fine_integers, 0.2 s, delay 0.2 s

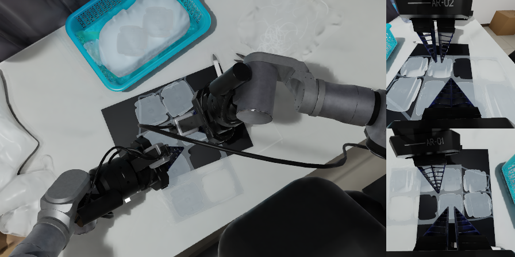R 311 -46 30, 9 49 -87, 98 -17 0, 15. L 284 10 12, -8 -85 -52, -100 9 0, 0. Camera 213 23 1243, 8 -5 -100, -55 -83 0
31131,-4646,2959,-21076,-17704,-5644,1473,28430,1023,1238,15216,-16578,8456,0

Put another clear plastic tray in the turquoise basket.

31118,-4499,1565,-21090,-17652,-5670,1277,28423,1020,1254,15200,-16588,8458,0
